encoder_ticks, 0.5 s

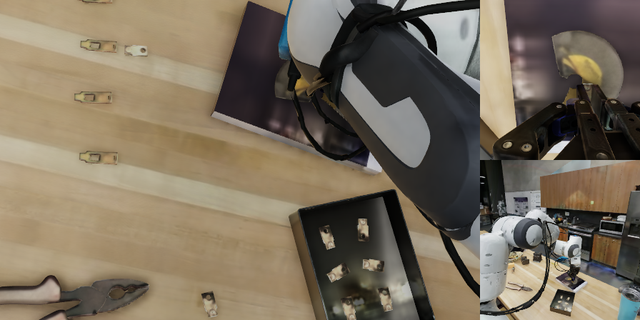R joints -8 14 -2 -115 1 129 99, 584 -106 35, -1 -1 -100, 94 -33 -1, 11. Camera 297 206 695, 27 -27 -92, -7 -96 26
1958,2209,2022,738,2056,3519,3173,11

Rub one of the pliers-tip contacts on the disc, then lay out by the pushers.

1958,2211,2026,746,2059,3517,3176,0
